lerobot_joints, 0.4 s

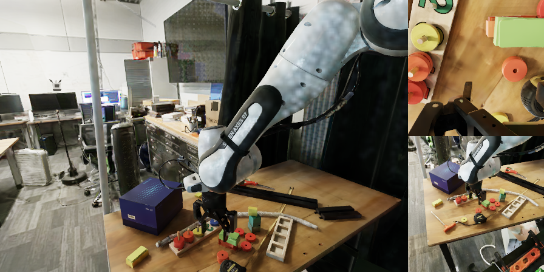R joints 4 18 2 -130 2 147 -100, 529 63 81, -2 1 -100, -97 -26 1, 69. Camera 136 456 551, 71 -65 -26, -68 -73 -3
{"j1.pos": 3.9, "j2.pos": 18.0, "j3.pos": 2.5, "j4.pos": -130.0, "j5.pos": 1.6, "j6.pos": 146.8, "j7.pos": -100.1, "grip.pos": 84}

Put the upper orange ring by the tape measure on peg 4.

{"j1.pos": 3.9, "j2.pos": 21.3, "j3.pos": 2.3, "j4.pos": -135.3, "j5.pos": -0.8, "j6.pos": 156.1, "j7.pos": -103.9, "grip.pos": 83}
